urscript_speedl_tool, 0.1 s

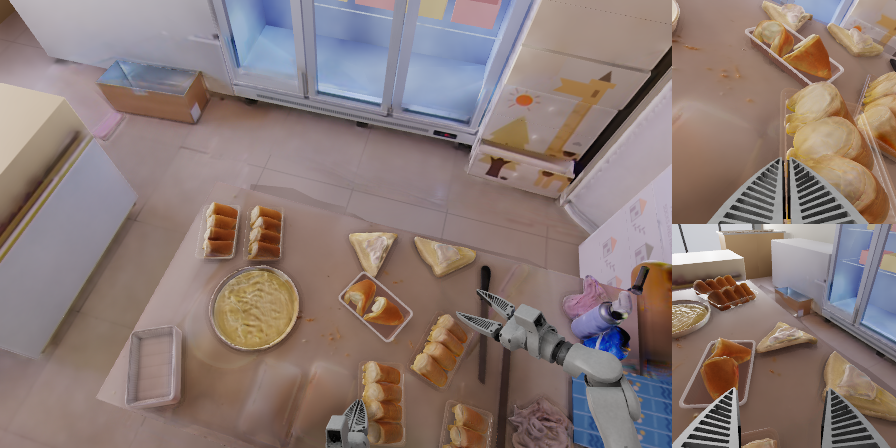R 370 1104 371, -60 50 62, 72 0 70, 80. L 62 1217 128, 26 67 70, 95 -32 -5, 3. Camera 1294, 0 87 49, 100 0 0

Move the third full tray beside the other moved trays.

speedl(in_tool([0.000, 0.000, 0.000, 0.00, 0.00, 0.00]), a=5) # right
rq_move(83) # right
speedl(in_tool([0.110, -0.055, 0.045, 0.00, 0.00, 0.00]), a=5) # left
rq_move(253) # left
